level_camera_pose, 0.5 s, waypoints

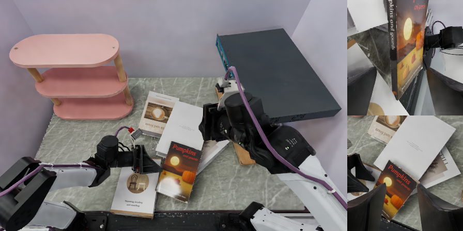R 101 518 323, -35 56 75, 93 18 31, 45. L -70 746 278, 95 27 16, 31 -86 -40, 74. Camera 844, -1 82 57, 100 1 0
R525629331465556575593518531045 L482687319595527516531414460074

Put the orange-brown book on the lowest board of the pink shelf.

R525630331464556575593517532046 L486687320592539506538417459074
